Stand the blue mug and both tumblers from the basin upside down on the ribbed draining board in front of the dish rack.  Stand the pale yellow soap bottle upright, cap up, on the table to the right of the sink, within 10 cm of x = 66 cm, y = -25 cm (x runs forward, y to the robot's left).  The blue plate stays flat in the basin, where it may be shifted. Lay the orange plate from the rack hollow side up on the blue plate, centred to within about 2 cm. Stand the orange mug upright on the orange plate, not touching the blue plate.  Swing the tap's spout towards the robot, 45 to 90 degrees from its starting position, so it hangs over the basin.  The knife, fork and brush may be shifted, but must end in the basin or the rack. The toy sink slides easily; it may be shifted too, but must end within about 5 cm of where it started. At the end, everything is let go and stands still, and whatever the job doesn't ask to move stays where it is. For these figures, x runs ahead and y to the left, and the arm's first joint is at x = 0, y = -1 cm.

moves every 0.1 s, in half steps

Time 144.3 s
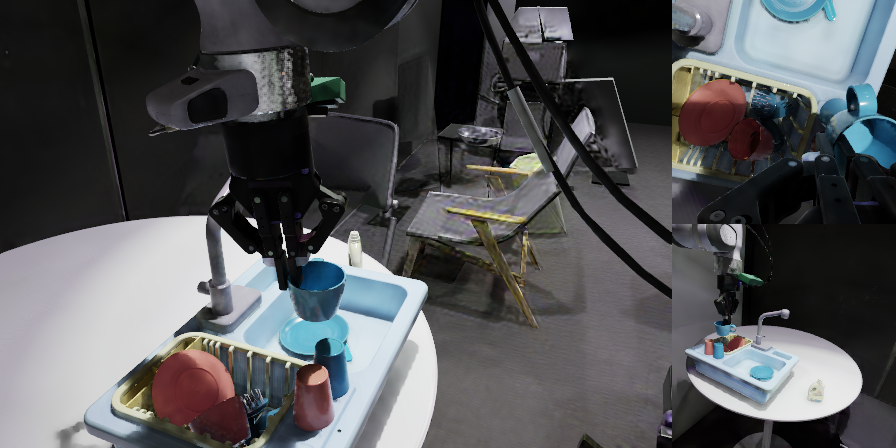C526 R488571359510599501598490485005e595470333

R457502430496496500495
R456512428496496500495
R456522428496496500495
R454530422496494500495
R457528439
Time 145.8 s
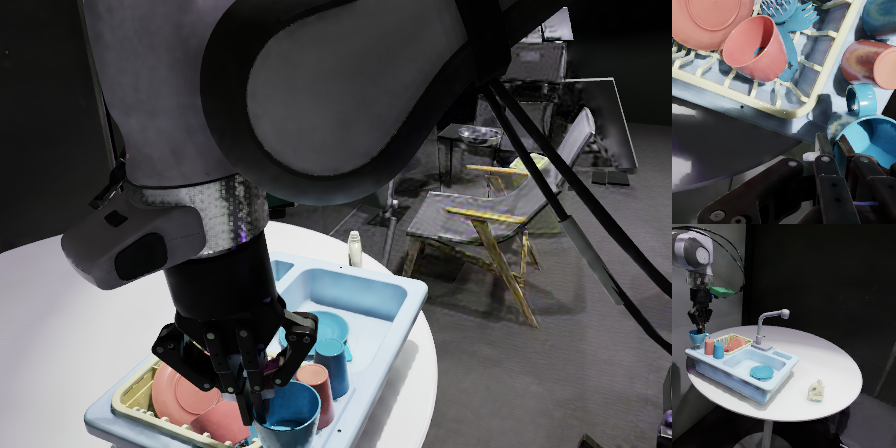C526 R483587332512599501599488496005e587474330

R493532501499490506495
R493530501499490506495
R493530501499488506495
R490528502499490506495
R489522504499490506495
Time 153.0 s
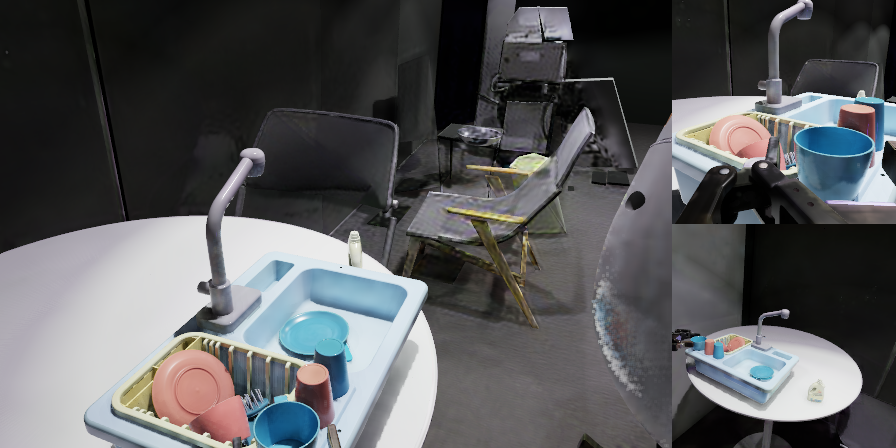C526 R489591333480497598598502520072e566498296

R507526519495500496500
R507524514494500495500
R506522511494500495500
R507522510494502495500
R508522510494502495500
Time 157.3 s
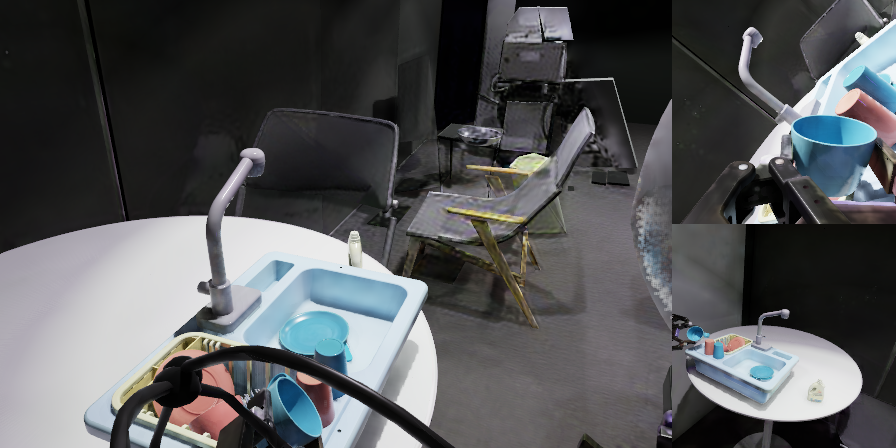C526 R489586333482503598555583508055e570492298

R510480498476500656490
R508478497476500656490
R508478497478500657490
R510478498476500656490
R511480496476502656490
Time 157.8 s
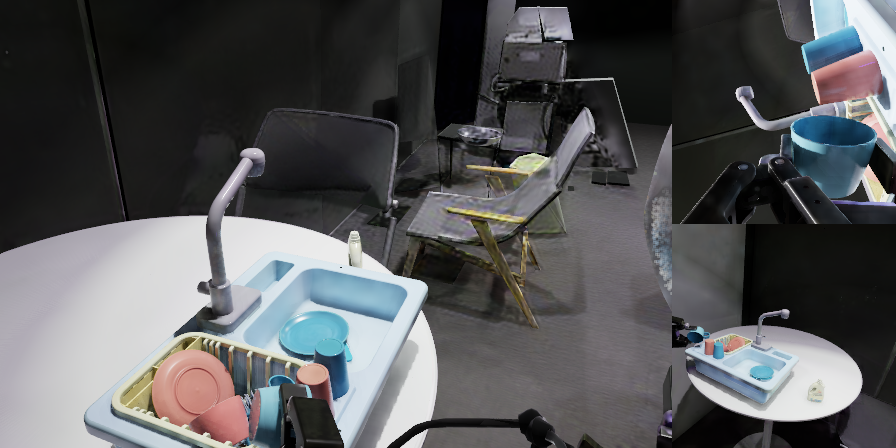C526 R489586333481503598463592490055e570492297

R512480497476502656490
R512478497477502654490
R512478497477502654490
R513478499477502654490
R513496506485500612490
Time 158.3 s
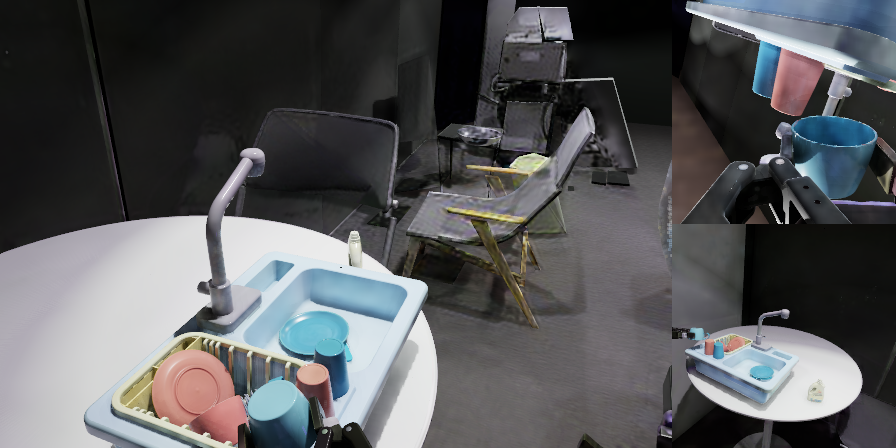C526 R488586333481503598404521481055e570492296

R514508513493500569490
R513518515500500535490
R511526514503498519490
R508522510502498510490
R506522505503498508490
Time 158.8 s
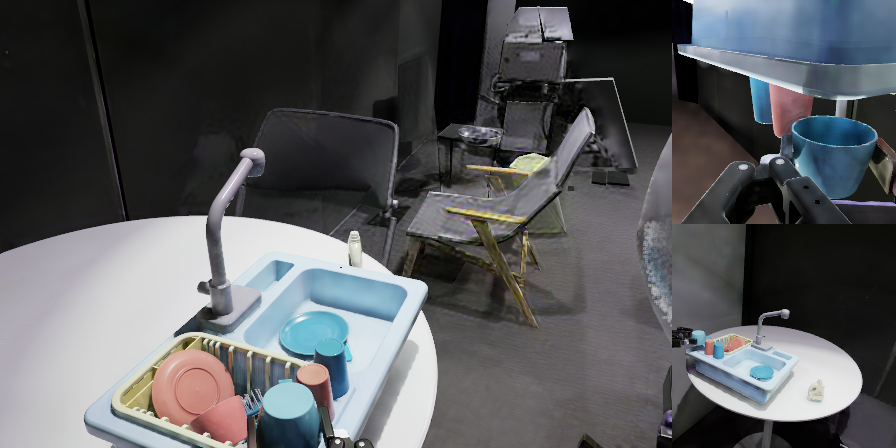C526 R490589335482501598402500482055e569493296

R504520502502498505490
R501520498
R499520497
R497522497
R496520498
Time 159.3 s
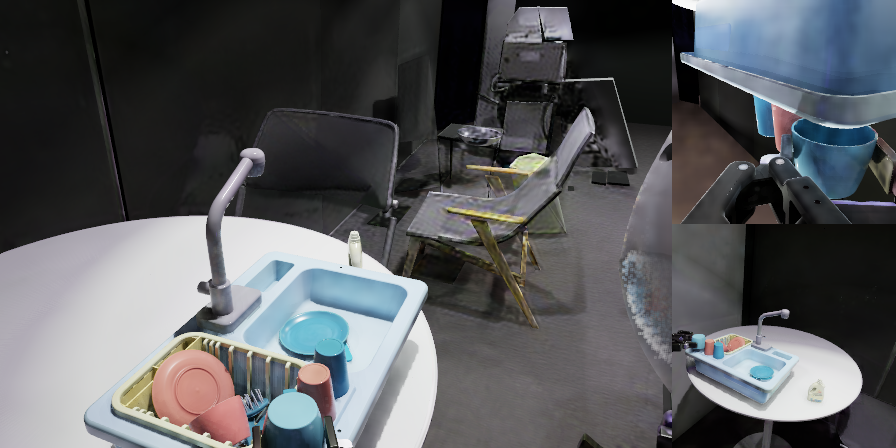C526 R490592336482501598402500482055e568495296

R496514498
R496510498
R497504497
R497502497
R497502497
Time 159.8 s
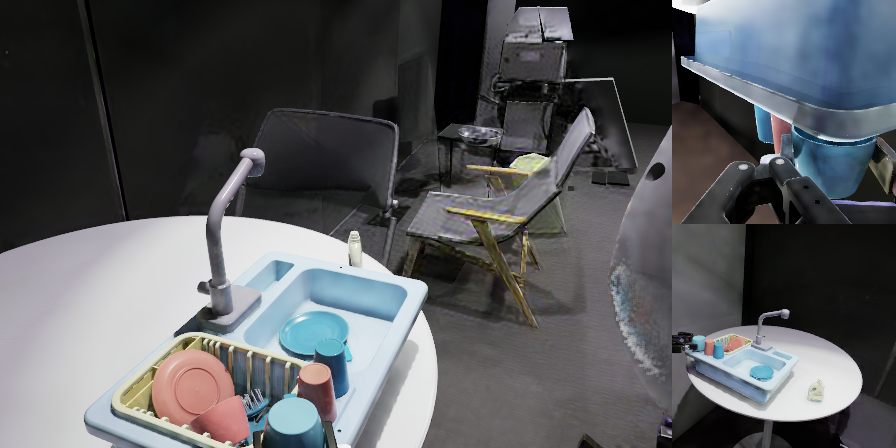C526 R490594336482501598402500482055e567496295

R497502497
R497502497
R497500497
R496498498
R496498500
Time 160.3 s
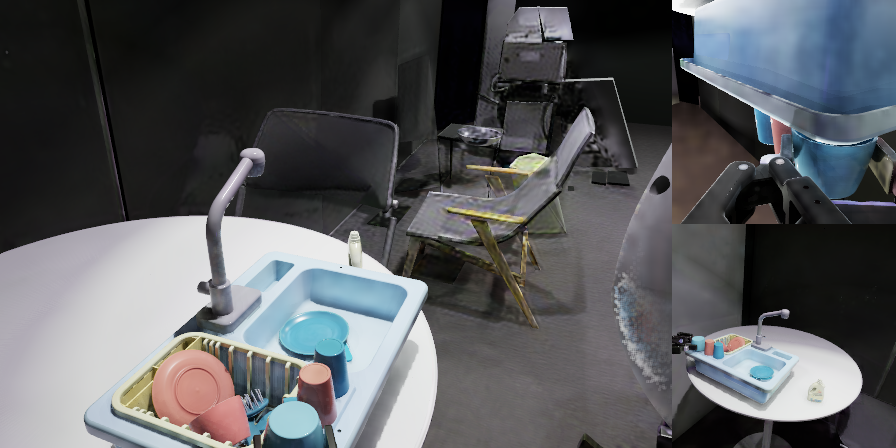C526 R490594335481501598402498481055e567496295

R496496500
R497498501
hold
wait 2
R500506500503500499490
R501512498504500500490
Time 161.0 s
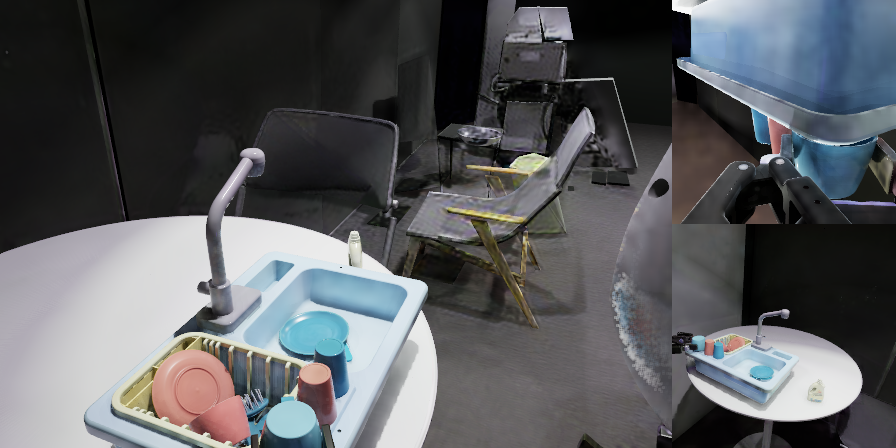C526 R490594335480500598402498480055e567497295

R501510498504500500514
R501506498504500500514
R501500498504500500514
R501496498502500501509
R501494498
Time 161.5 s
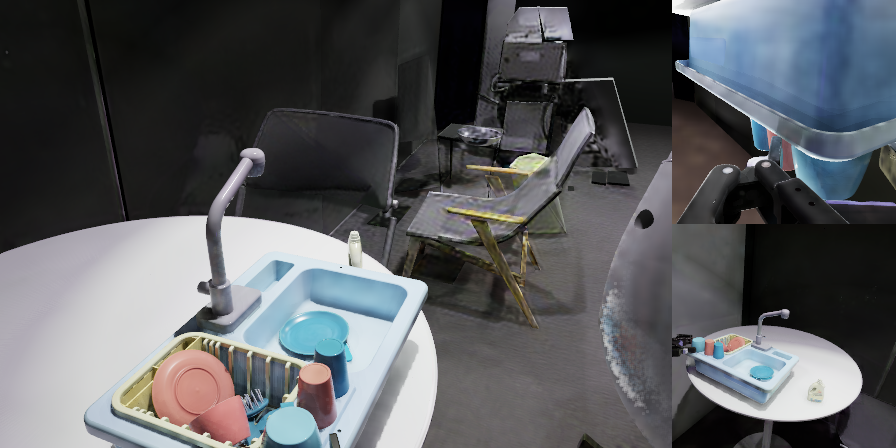C526 R490596335480500598402499480069e566498294

R503494499
R503494499
R503494499
R503496499
R503496499
hold
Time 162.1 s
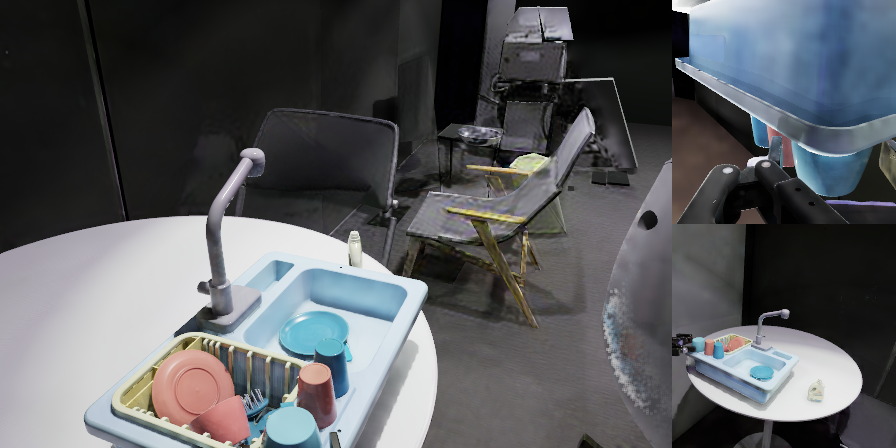C526 R490596335480499598402499480069e567498294

hold
R502484505496502500500
R502470510488504501500
R502456516479508504500
R505446522468512503500
R504450526458514501500
R503452528450514499500
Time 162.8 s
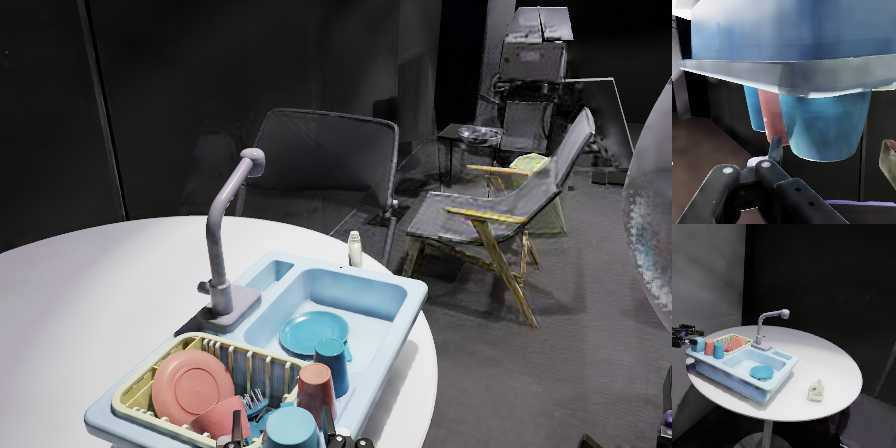C526 R488588337485508599401492486069e571491298

R497460525445514500500
R493468521443514501500
R487480518442514502495
R479490517441514504495
R470500517441514504492
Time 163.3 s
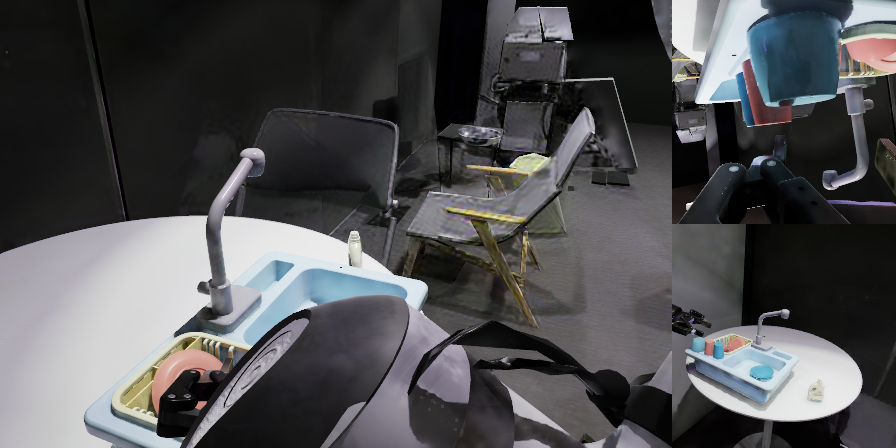C526 R485581342494538592401485500063e578481306

R463506519440514506495
R458512521440512506492
R455514522439512508495
R453516523439512508492
R452516524439514508495
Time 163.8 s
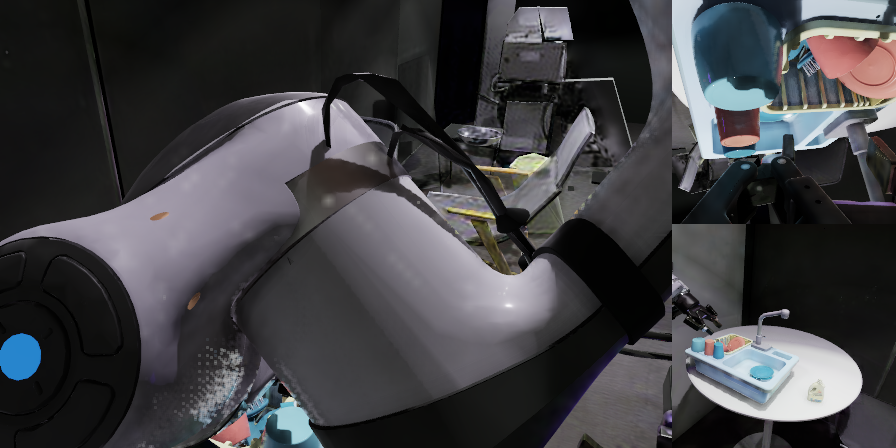C526 R478583348500566575403482516051e580478315

R450516524440514510492
R447518525440512510500
R443520525440512510500
R440524526440512510500
R438526527441512513500
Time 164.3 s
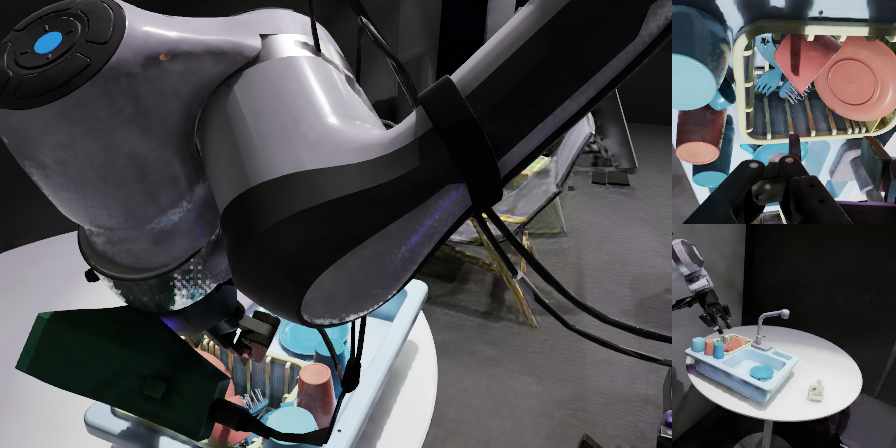C526 R471585354503587549407485533045e580479324

R433526527441512513500
R435526528446512513500
R437520524450510513500
R442518518457508513500
R452512509469504510500
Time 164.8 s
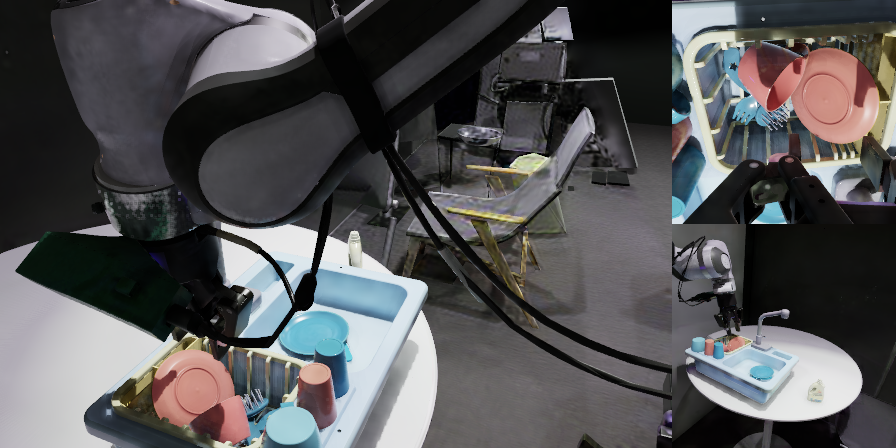C526 R464590361501597522411491545045e576484333

R458508505474502510500
R462504502476502509500
R463504503476502509500
R464502508478502510500
R465502510478502510500
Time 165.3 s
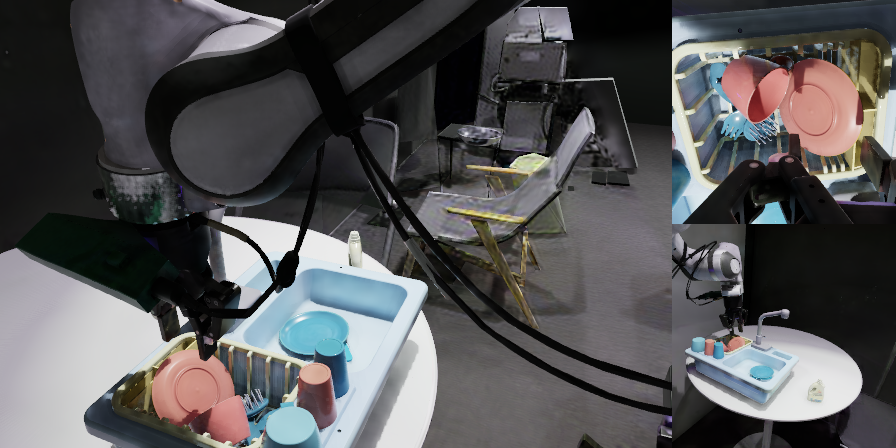C526 R461591362499599512413494549045e574487337

R466502511476504509500
R470502508481502509500
R476500505486500507500
R480498500489500506500
R482496496491498505500
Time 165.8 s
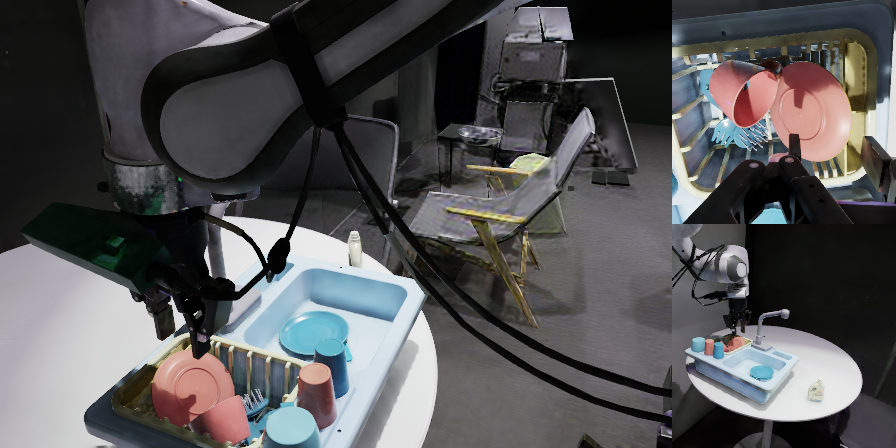C526 R459592363498600506414495551045e573489340

R484494497493498506500
R486494498494498504500
R488494501494500504500
R493496501
R497500503
